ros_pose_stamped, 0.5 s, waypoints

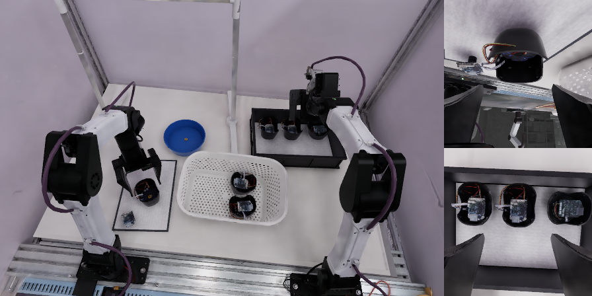R 526 -243 165, 71 8 -70, 12 -99 0, 78. L 242 264 80, -28 -15 -95, 53 -85 -2, 86. Camera -128 1 874, 56 3 -83, 9 -100 3
right_pose: {position: {x: 0.5259, y: -0.2433, z: 0.1654}, orientation: {x: -0.920, y: -0.053, z: -0.388, w: 0.024}}
right_gripper: {position: 0.0776}
left_pose: {position: {x: 0.2423, y: 0.2638, z: 0.0798}, orientation: {x: 0.948, y: 0.272, z: -0.159, w: 0.035}}
left_gripper: {position: 0.0861}

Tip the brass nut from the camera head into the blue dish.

right_pose: {position: {x: 0.5257, y: -0.2433, z: 0.1653}, orientation: {x: -0.920, y: -0.053, z: -0.388, w: 0.024}}
right_gripper: {position: 0.0767}
left_pose: {position: {x: 0.2421, y: 0.2633, z: 0.0401}, orientation: {x: 0.934, y: 0.267, z: -0.231, w: 0.057}}
left_gripper: {position: 0.0863}
